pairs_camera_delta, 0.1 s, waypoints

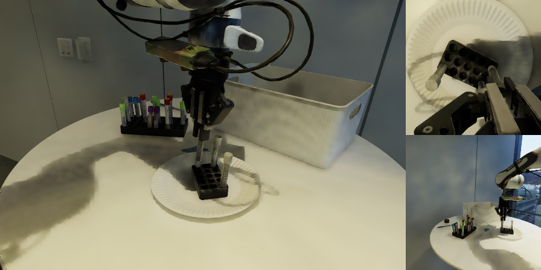R -3 -5 556, -11 91 41, -62 -38 68, 17. Camera 346, 3 -90 -44

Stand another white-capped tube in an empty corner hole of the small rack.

position x=-2 y=+3 z=-1 rotation rx=+0.7 ry=+0.2 rz=+0.0 grip=-16
